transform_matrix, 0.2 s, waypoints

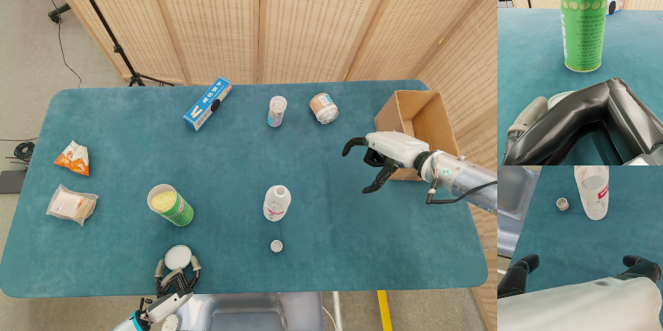R 434 -248 234, -29 53 -79, 95 27 -17, 90, tips -1 79 136, -7 153 141, -18 81 92, -32 81 77, -46 84 65. L 249 190 28, 92 9 -37, 9 -100 0, 70, tips 8 81 132, 22 143 148, 26 73 91, 37 79 72, 53 79 64. Camera 221 -15 798, 37 2 -93, 1 -100 -1
right matrix: -0.123 0.948 -0.294 0.434 0.804 0.269 0.531 -0.248 0.582 -0.171 -0.795 0.234; gripper: 0.090; thumb: -0.001 0.079 0.136; index: -0.007 0.153 0.141; middle: -0.018 0.081 0.092; ring: -0.032 0.081 0.077; little: -0.046 0.084 0.065
left matrix: 0.370 0.095 0.924 0.249 0.034 -0.996 0.088 0.190 0.929 -0.001 -0.371 0.028; gripper: 0.070; thumb: 0.008 0.081 0.132; index: 0.022 0.143 0.148; middle: 0.026 0.073 0.091; ring: 0.037 0.079 0.072; little: 0.053 0.079 0.064

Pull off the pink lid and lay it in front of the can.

right matrix: -0.123 0.947 -0.295 0.434 0.804 0.270 0.530 -0.247 0.582 -0.172 -0.795 0.234; gripper: 0.096; thumb: -0.001 0.080 0.135; index: -0.007 0.152 0.141
left matrix: 0.383 0.097 0.919 0.249 0.037 -0.995 0.090 0.190 0.923 0.000 -0.385 0.029; gripper: 0.092; thumb: 0.009 0.075 0.136; index: 0.021 0.151 0.147
